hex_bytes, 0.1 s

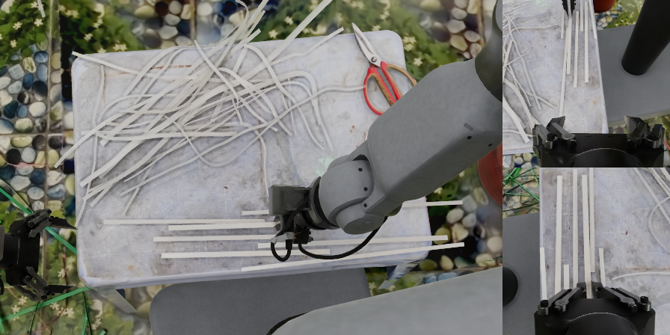R 44 1092 152, -31 95 -1, -3 -1 100, 8. L -279 979 85, 47 88 1, 2 0 -100, 87. Camera 1121, 0 97 23, 100 0 0

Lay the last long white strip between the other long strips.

6AE80979A800800800FFF80080080080080080000D
